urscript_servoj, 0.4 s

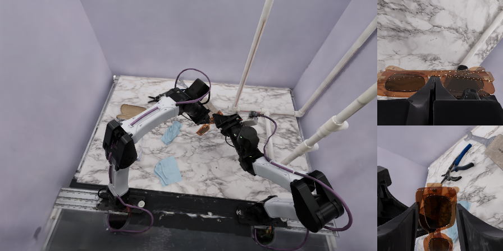R joints 31 75 29 44 10 56, 352 -89 217, 93 36 -4, 17 -53 -83, 46. L joints -41 110 105 -53 1 -82, 341 -41 204, 39 -36 -85, 53 -66 53, 0. Camera -158 10 923, 54 3 -84, 9 -100 2
servoj([0.5423, 1.3129, 0.5140, 0.7636, 0.1749, 0.9824]) # right
rq_move(125) # right
servoj([-0.7154, 1.9167, 1.8398, -0.9289, 0.0190, -1.4318]) # left
rq_move(255) # left

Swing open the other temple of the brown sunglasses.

servoj([0.5405, 1.3106, 0.5100, 0.7601, 0.1692, 0.9776]) # right
rq_move(255) # right
servoj([-0.7189, 1.9226, 1.8408, -0.9284, 0.0163, -1.4273]) # left
